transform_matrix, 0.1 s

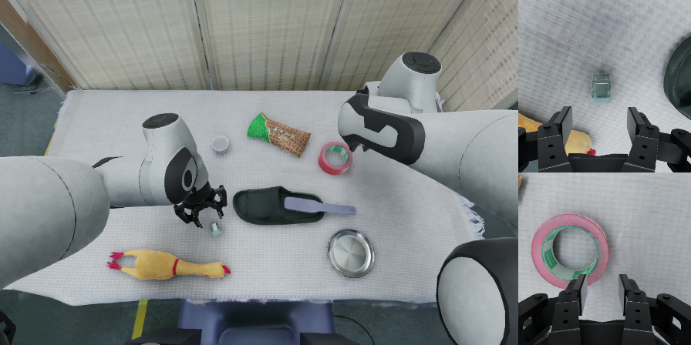R 597 -301 126, 2 0 -100, 8 -100 1, 30. L 381 122 83, -34 -18 -92, 47 -88 0, 50. Camera 194 -10 832, 40 0 -92, 3 -100 1
right matrix: 0.997 0.079 0.020 0.597 0.079 -0.997 -0.005 -0.301 0.019 0.006 -1.000 0.126; gripper: 0.030
left matrix: 0.818 0.466 -0.338 0.381 0.431 -0.885 -0.178 0.122 -0.382 0.000 -0.924 0.083; gripper: 0.050

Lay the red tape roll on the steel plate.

right matrix: 0.997 0.072 0.004 0.609 0.073 -0.997 -0.006 -0.300 0.004 0.006 -1.000 0.120; gripper: 0.044
